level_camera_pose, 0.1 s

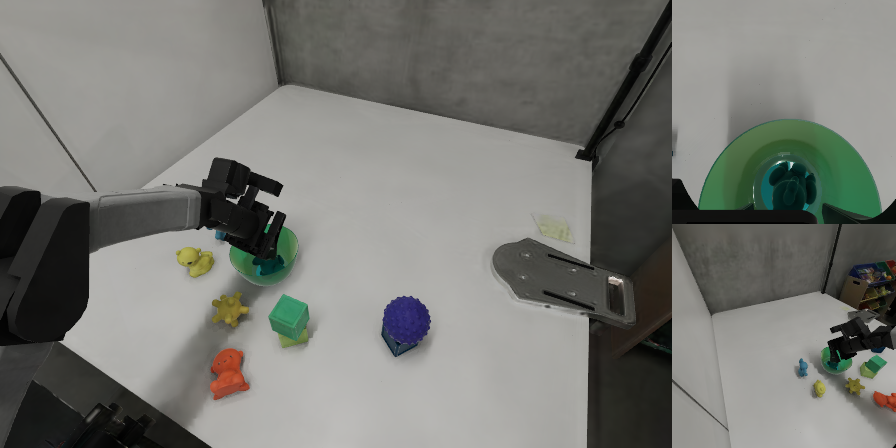R -184 585 485, 30 82 49, 86 -1 -52, 60. Camera 668, -2 72 69, 100 3 0
R454646371530582549586499448060

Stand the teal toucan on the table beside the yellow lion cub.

R456651373530583548586499449061
